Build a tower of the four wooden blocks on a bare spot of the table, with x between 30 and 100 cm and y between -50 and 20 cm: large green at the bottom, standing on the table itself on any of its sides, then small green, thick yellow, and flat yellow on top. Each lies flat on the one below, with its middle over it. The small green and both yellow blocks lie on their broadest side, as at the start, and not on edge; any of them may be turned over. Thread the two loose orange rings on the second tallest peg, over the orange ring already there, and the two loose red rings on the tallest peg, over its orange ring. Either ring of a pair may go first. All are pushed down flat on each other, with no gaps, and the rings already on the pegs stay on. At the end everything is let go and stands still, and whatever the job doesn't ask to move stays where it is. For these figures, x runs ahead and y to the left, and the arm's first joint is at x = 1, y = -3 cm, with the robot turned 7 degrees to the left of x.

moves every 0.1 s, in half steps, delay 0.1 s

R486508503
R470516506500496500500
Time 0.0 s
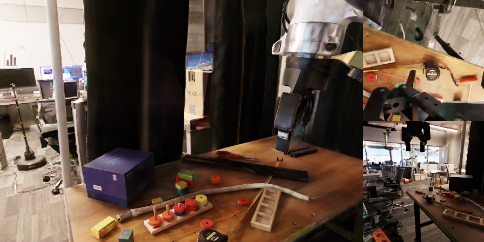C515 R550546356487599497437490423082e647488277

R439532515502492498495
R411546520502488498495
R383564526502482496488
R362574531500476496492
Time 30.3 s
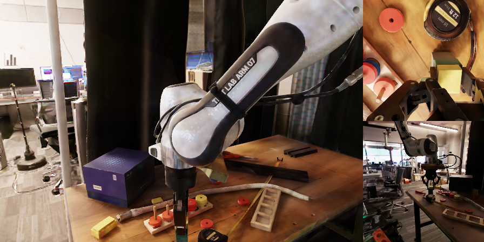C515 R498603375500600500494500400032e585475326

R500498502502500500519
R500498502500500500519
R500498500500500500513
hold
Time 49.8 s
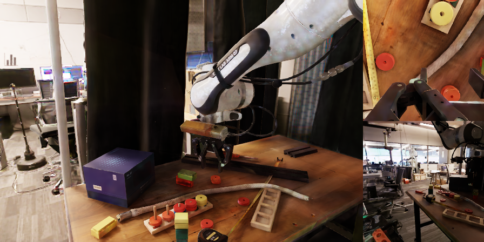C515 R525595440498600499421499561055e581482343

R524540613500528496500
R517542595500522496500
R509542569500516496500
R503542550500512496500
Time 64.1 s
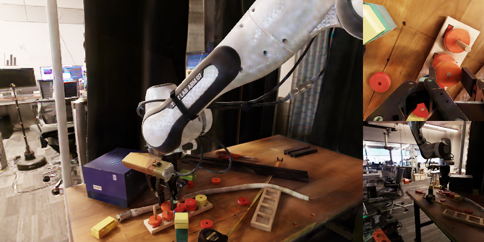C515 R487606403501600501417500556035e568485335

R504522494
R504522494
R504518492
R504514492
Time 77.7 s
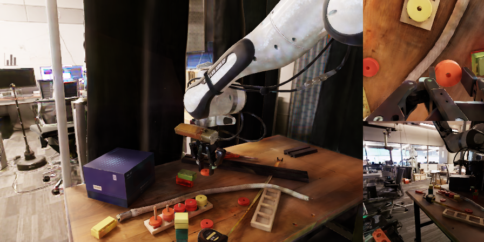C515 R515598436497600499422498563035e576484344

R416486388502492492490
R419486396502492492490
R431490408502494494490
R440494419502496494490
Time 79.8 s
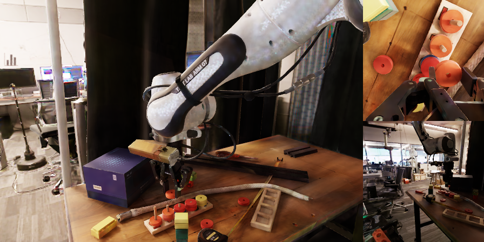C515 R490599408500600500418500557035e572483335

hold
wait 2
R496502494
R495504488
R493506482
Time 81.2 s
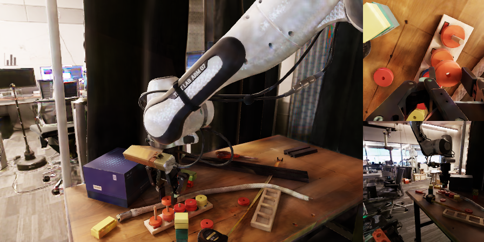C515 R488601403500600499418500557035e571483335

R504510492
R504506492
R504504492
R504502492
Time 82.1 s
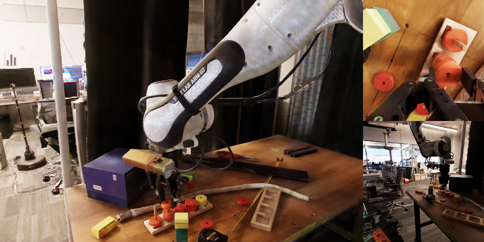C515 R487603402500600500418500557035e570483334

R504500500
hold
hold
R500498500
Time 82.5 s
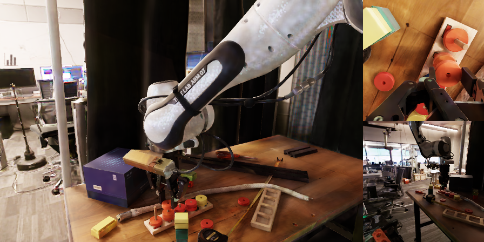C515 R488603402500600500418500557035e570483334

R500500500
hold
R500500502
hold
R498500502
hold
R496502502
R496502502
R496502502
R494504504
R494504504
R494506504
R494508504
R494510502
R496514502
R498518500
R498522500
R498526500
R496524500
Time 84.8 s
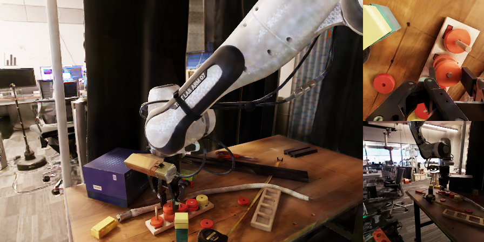C515 R489606402500600500418500557035e570484335

R494512502
R494512502
R494510502
R492508500
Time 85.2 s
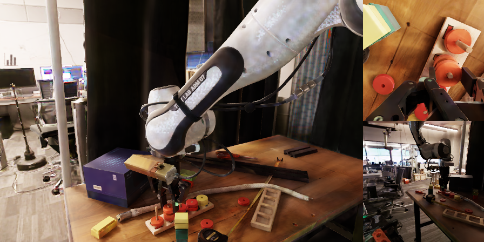C515 R489607402500600500418500557035e569484335

R492504500
R492500500
R492498500
R494498500
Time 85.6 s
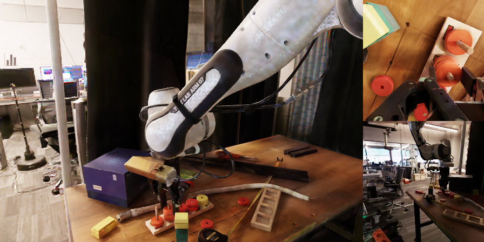C515 R488608402500600500418500557035e569485335

R494498500
hold
hold
hold
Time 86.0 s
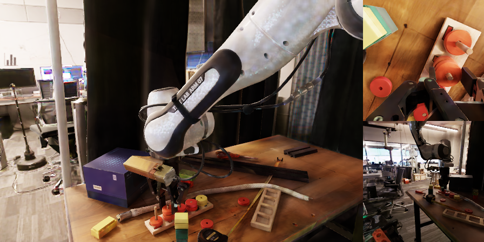C515 R487608402500600500418500557035e569485335

hold
hold
hold
R504500500500500498521
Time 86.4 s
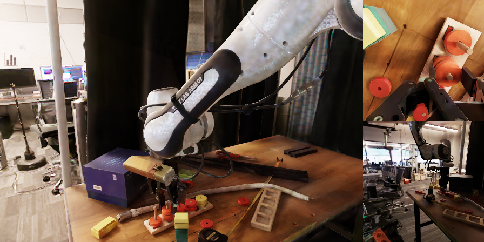C515 R487608402499600500418500557035e569485335

R504500500500500498521
R504500500500500498520
R504500500500500498514
R504500500500500498505
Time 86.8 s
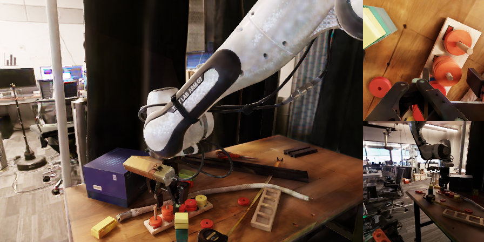C515 R487608402500600500418500557056e569485335

hold
hold
hold
hold
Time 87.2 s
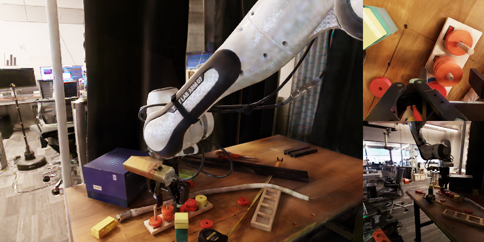C515 R488608402500600500418500557055e569485335

hold
hold
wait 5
R500482500
R500464500
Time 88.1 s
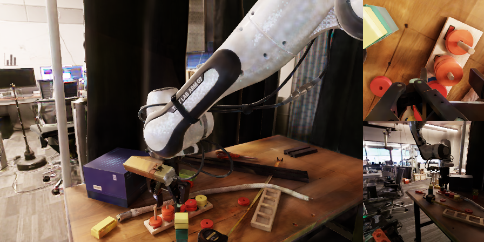C515 R488608402500600500418500557055e569485335

R520440495500494500500
R541422490500488502500
R585434478500474502500
R622456466498460502500
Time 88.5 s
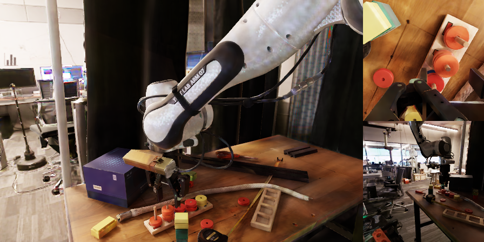C515 R490600403501600500415501553055e573482334

R638488457498456502500
R639510453498456502500
R612524458502464504500
R590532464504472506500
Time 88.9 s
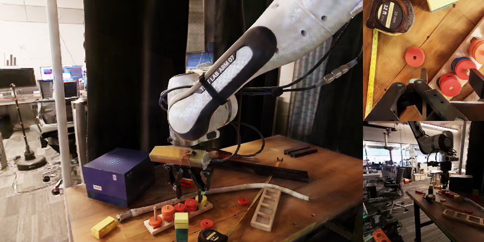C515 R505600400503600498407504537055e581477331

R560530471504482508500
R539528478504488508500
R523516485504494508500
R512504491504496506500
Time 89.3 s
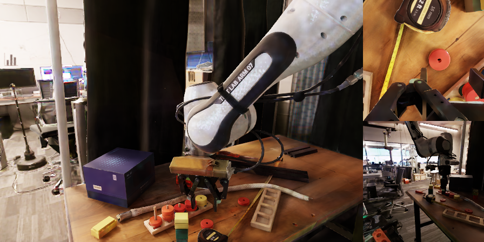C515 R514606396503600499404503528055e585476329

R508498494504498506500
R506494496504498506500
R506494496504498506500
R506494496504498506500
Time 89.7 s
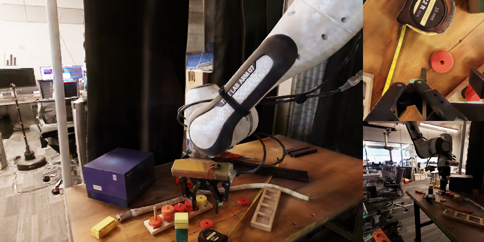C515 R514606396503600499404503528055e586476329

R506494494502498506500
R506494494
R504496494
R500498494
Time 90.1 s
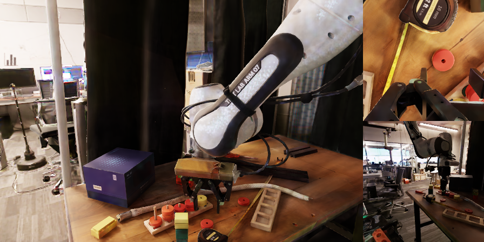C515 R515605396501600500404501527055e587475328

R496500496
R494502498
R494502500
R496502500
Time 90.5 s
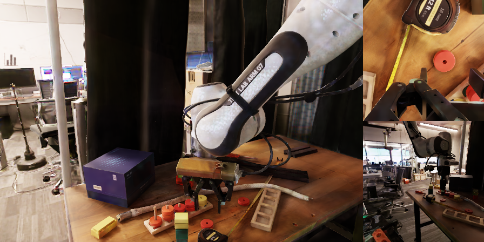C515 R516605395500600500404500526055e588474328

R496502502
R496502502
R496502502
R496502502
R498502502
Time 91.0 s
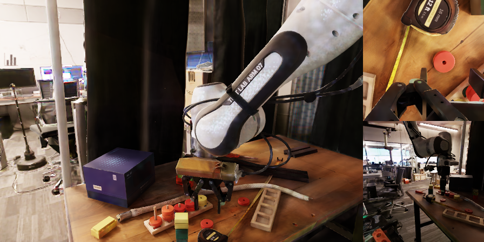C515 R515605395500600500404500527055e588475328

R498502502
R498502502
R498502502
R498502502
R498502502
R498502502
R498520502
R498540502
R498556502
R498566500
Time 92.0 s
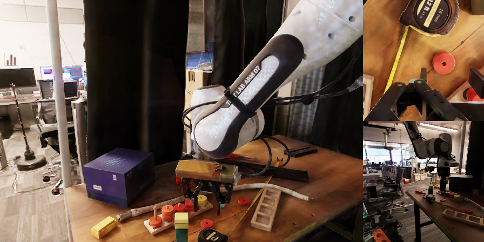C515 R515608396500600499404500527055e586476329

R500556500
R500542498
R498522496
R498508496
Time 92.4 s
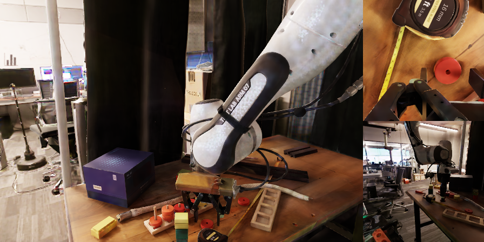C515 R515616396501600499404501527055e581478332

R498498496
R498496496
R498496496
R498496496
R498496496
R498496494
R500498494
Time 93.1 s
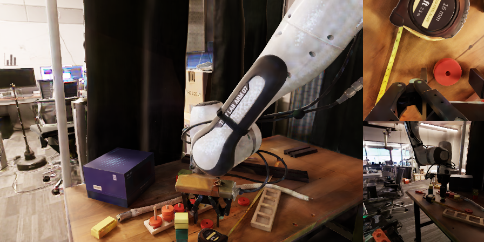C515 R515616396500600500404501527055e581478332

R502498496
R504498498
R504498498
R504498498
R504498498
R504498498
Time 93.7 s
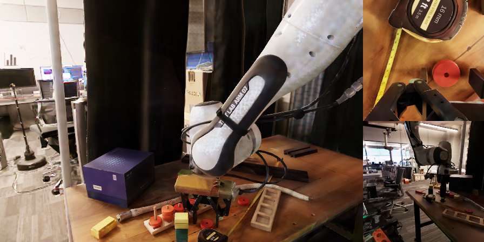C515 R515616396500600500404500527055e581478332

R504498498
hold
hold
hold
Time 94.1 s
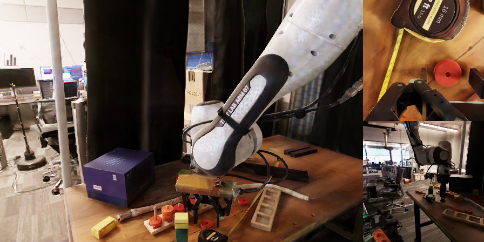C515 R515616396500600499404500527055e581478332

hold
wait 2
R500500500500500500460
R500500500500500500460
R500500500500500500460
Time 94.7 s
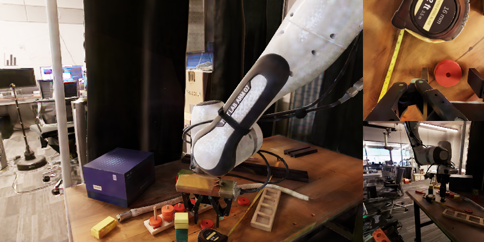C515 R515616395500600500404500527048e581478332

R500500500500500500460
R500500500500500500465
R500502500500500500465
R500500500500500500465
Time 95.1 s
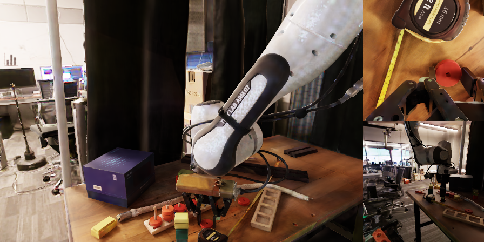C515 R515616395500600500404500527035e582478332

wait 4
R500484502
R500468502
R492438502500502500490
R488414501500506498490
R456400508498518496490
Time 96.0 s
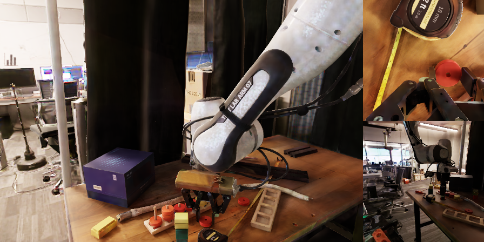C515 R514611396498600500404498527035e584476330

R423396514498530496490
R395416521500536494490
R381440524498540492490
R383468526499538490490
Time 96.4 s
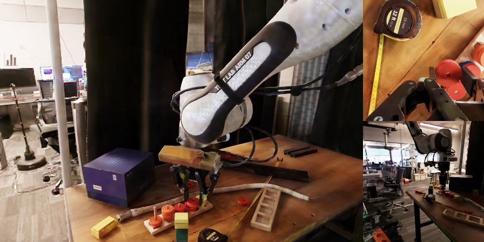C515 R502595397495600500409496541035e584476328

R386490532499534490490
R400508531499528490490
R412518530499522490490
R435524523497516490490
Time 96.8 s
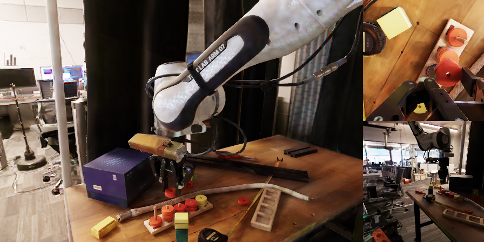C515 R489592400496600501415496552035e578479331

R453528518496510492490
R469524510496508492490
R480518505496506494490
R486512501496506494490
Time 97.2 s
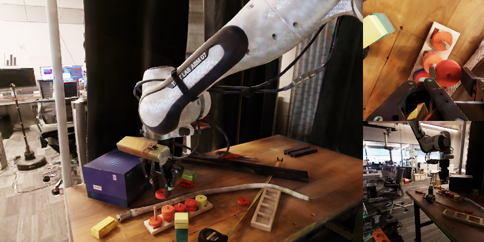C515 R483595402497600501417497555035e572482333

R490508499498504494490
R490506499498504494490
R492506500498504494490
R492506502498504494490
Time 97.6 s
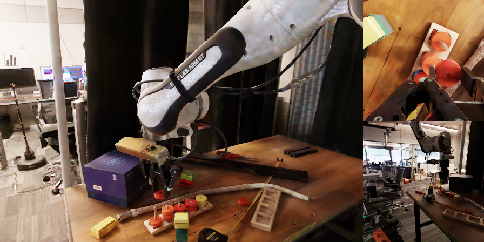C515 R483595402498600500417498556035e571483334

R494506504
R498506504
R502504506
R504500504
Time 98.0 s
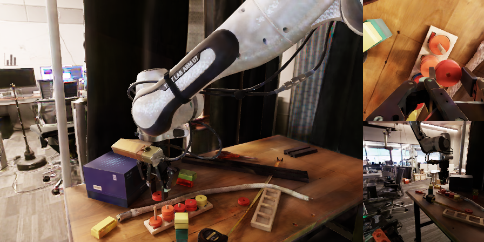C515 R481596402500600499418500557035e569484334

R506498502
R504496500
R504496498
R504496498
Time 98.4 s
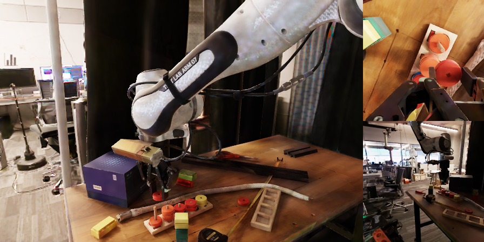C515 R481596402500600500418500558035e569484334

R504496498
R504496498
R504496498
R504496498
R504496498
R504498498
R504498498
R504500498
R504502498
R504502498
R504502498
hold
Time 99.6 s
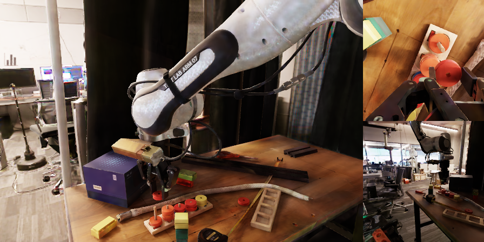C515 R482596402500600500418500558035e569484334

hold
hold
hold
hold
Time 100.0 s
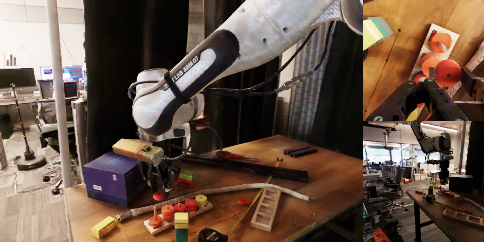C515 R482596402501600500418501557035e569484334

hold
R496504496
R493506490
R491508484
R489510479
R489510479
R487510479
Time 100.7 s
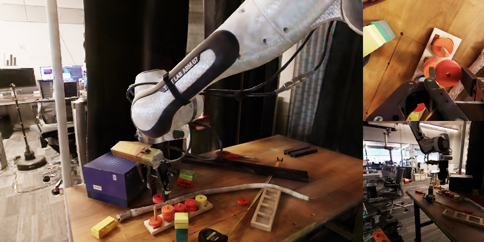C515 R482597399501600499417502556035e569484333

R487510481
R487512483
R489514487
R490516494
